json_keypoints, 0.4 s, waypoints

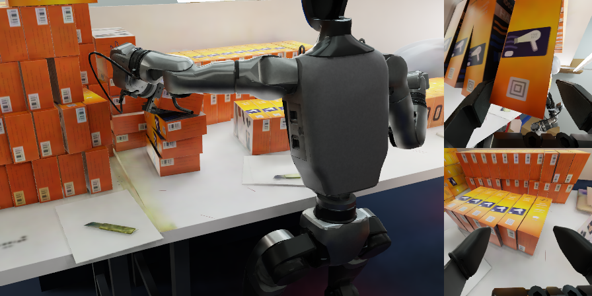R 229 -285 185, 90 33 -28, 33 -94 -6, 82. L 298 272 216, 54 -69 -48, 18 -46 87, 81. Camera -752 578 538, 84 -37 -40, -40 -92 0
{"right": {"points": [120.4, -324.8, 218.2, 211.7, -237.0, 187.7, 245.3, -332.8, 182.0]}, "left": {"points": [233.2, 354.8, 273.4, 307.6, 248.8, 259.5, 289.1, 295.4, 171.8]}}

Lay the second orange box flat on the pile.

{"right": {"points": [120.4, -325.0, 218.1, 211.6, -236.9, 187.8, 245.5, -332.7, 182.0]}, "left": {"points": [203.8, 367.4, 268.7, 277.3, 261.3, 250.8, 259.5, 312.3, 164.6]}}
